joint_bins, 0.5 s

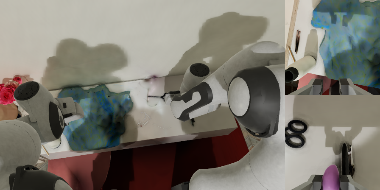R joints -21 14 17 -154 -16 166 59, 402 -211 56, -2 0 -100, -5 -100 0, 20. L joints 8 -14 12 -164 7 149 48, 336 325 162, -1 1 -100, 19 -98 -1, 21. Camera 27 43 947, 45 -6 -89, -14 -99 0

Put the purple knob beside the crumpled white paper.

109 133 120 132 128 128 98 56 115 139 106 132 115 135 76 97
